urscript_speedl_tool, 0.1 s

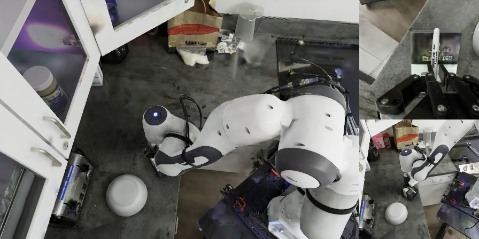R -69 1043 371, 0 100 0, -87 0 -49, 17. Camera 1152, 0 89 45, 100 0 0

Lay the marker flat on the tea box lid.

speedl(in_tool([0.004, -0.002, -0.017, 0.01, 0.04, 0.06]), a=5)
rq_move(153)
